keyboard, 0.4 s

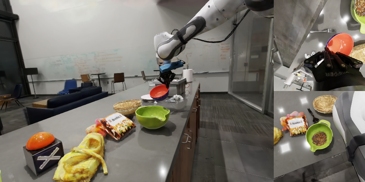R 200 154 905, 16 95 27, -97 20 -15, 6. Camera 341, -1 19 98, 100 8 0

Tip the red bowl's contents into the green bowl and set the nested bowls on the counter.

> d14 f61 w36 k10 e8 j14 x6
